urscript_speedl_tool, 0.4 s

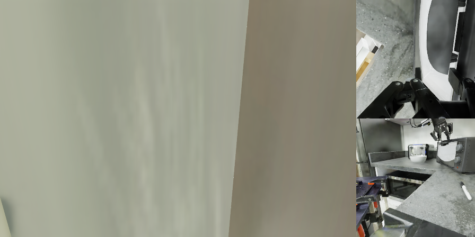R -198 371 839, -29 91 29, -66 -41 63, 46. Camera 546, 0 47 88, 100 0 0

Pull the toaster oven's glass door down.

speedl(in_tool([0.001, -0.019, -0.001, 0.00, 0.00, 0.00]), a=5)
rq_move(122)
